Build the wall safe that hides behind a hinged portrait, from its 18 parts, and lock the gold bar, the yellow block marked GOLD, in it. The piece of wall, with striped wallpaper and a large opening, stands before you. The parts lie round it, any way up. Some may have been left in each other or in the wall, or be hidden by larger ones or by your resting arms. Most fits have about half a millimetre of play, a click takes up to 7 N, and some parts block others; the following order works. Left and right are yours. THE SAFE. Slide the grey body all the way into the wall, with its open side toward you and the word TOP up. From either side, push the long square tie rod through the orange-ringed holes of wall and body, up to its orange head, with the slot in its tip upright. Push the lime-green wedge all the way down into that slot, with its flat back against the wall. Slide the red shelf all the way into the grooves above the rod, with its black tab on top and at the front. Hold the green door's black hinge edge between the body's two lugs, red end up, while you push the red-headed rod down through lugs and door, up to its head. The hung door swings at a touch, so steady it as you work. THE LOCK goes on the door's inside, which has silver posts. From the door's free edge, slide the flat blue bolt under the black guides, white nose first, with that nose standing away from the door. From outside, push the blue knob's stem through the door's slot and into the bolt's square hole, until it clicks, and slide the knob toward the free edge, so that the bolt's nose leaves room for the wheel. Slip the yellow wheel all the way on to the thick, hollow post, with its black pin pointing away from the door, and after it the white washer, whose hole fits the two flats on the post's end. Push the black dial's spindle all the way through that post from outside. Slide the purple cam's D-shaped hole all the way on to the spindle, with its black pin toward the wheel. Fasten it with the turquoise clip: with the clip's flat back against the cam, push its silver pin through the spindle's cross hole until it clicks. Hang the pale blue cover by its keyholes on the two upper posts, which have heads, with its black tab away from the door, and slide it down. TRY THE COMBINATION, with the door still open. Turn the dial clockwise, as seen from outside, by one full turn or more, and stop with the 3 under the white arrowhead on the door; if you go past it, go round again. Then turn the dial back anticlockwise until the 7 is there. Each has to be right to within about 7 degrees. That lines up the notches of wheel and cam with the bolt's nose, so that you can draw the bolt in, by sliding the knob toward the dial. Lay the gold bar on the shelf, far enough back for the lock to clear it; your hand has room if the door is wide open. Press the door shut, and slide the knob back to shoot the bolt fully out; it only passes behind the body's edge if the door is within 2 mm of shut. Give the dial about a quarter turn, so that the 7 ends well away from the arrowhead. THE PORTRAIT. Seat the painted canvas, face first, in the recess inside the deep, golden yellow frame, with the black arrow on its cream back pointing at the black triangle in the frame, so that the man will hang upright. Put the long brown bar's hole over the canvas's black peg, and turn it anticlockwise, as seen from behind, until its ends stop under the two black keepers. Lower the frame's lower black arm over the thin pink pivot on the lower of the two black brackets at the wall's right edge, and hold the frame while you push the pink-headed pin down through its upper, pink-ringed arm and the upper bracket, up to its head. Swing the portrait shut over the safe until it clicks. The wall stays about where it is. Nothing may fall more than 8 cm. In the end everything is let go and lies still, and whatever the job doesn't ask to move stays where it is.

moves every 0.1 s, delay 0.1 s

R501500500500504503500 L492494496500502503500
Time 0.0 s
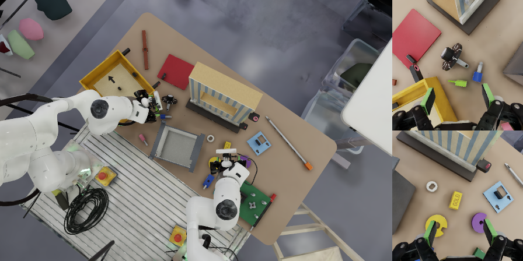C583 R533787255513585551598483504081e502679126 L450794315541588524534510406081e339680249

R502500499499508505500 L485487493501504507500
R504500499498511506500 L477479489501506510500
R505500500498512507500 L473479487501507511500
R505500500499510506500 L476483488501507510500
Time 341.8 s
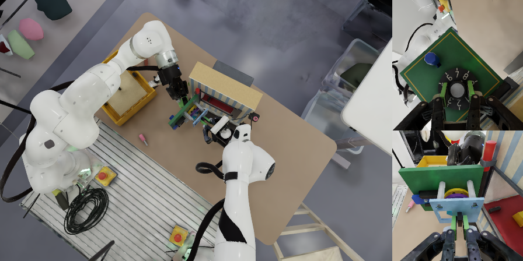C583 R505766294437550559568500573009e517683152 L485769308536531412542579545033e391707282

R497500503
R497500503
R497500503
R498500502
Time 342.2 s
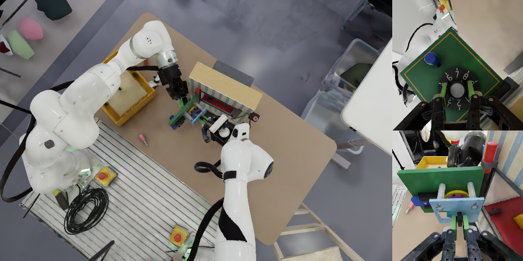C583 R503766295437550559568500573009e518683153 L485769308536531412542579545033e391707282

R498500502
hold
hold
hold
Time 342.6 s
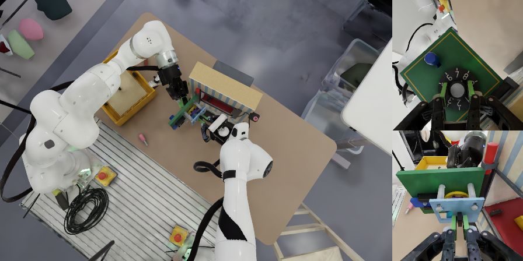C583 R503766295437550559568500573009e518684153 L485769308536531412542579545033e391707282

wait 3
R500501500
R500503500
R500504500
R501505500
R500505499
R500506499
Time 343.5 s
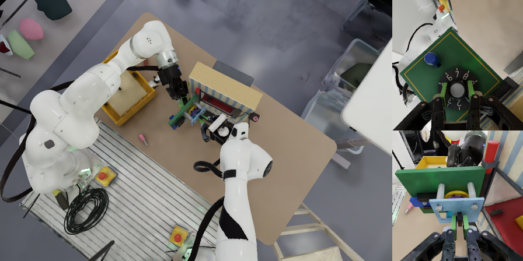C583 R503767295436550559568500573009e519684153 L485769308536531412542579545033e391707282

R500507499
R500509499
R500509499
R500509499
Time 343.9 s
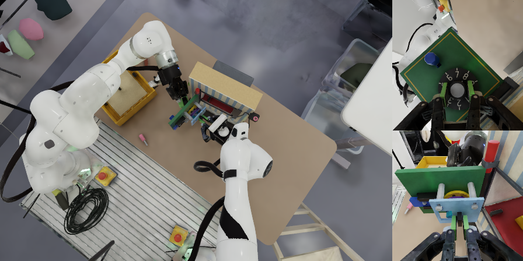C583 R503767295436549559568500573009e519684154 L485769308536531412542579545033e391707282

R500509499
R500509499
R500509499
R500509499
R500509499
R500509499
R500509499
R500509499
R500509499
R500509499
R500509499
R500507499
R500505499
R500504499
R500502499
R500501499
R500499500
R500498500
R500496500500499499491
R500499500
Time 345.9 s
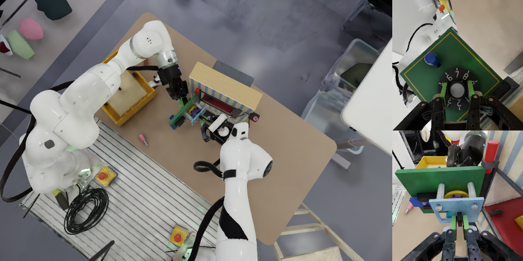C583 R503766295437550559568500573009e519684153 L485769308536531412542579545033e391707282

R499501499
R499503499
R499504499
R500505500
